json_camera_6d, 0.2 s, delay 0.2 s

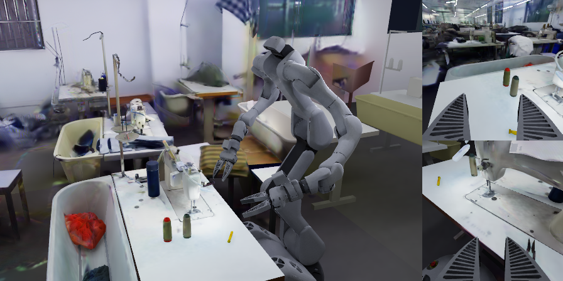R 44 208 2093, -40 84 -38, -85 -19 49, 48. L 137 275 1517, -93 36 13, 0 -34 94, 97. Camera 992, 0 -94 -34
{"right": {"position": [0.044, 0.208, 2.093], "rotation": [-0.337, -0.515, -0.788, -0.853, -0.187, 0.487], "gripper": 0.048}, "left": {"position": [0.137, 0.275, 1.517], "rotation": [-0.379, -0.870, -0.315, -0.003, -0.339, 0.941], "gripper": 0.097}}

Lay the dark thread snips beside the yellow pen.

{"right": {"position": [0.028, 0.199, 2.143], "rotation": [-0.448, -0.554, -0.702, -0.719, -0.243, 0.651], "gripper": 0.049}, "left": {"position": [0.137, 0.275, 1.517], "rotation": [-0.379, -0.870, -0.314, -0.002, -0.339, 0.941], "gripper": 0.097}}
